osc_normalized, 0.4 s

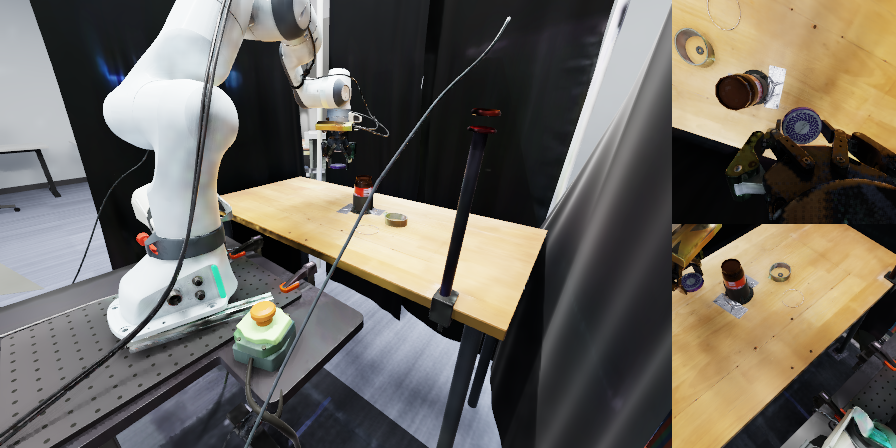R 660 240 155, -1 0 -100, -42 91 0, 67. Camera -164 -537 383, 66 64 -39, 69 -72 0

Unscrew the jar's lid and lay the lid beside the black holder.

[0.000, 0.065, -0.305, -0.007, -0.002, -0.098, 0.37]
